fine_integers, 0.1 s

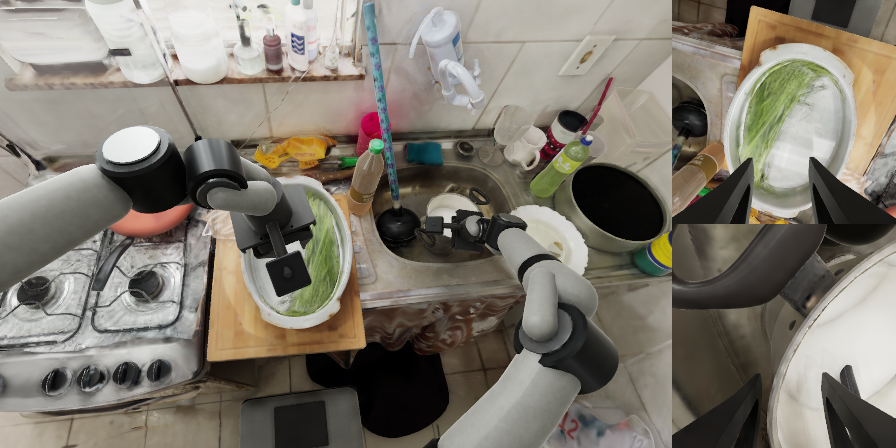R 497 -474 14, 22 -3 -97, 95 -23 23, 38. L 370 -44 339, -8 -19 -98, -23 96 -17, 34. Camera 160 -61 799, 46 -11 -88, -13 -99 6
49668,-47429,1429,23342,18344,2384,3766,36981,-4375,33894,3418,-30117,2808,3440

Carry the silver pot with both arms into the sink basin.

48722,-47438,573,23494,18450,2117,3790,36983,-4381,33905,3418,-30117,2813,3556
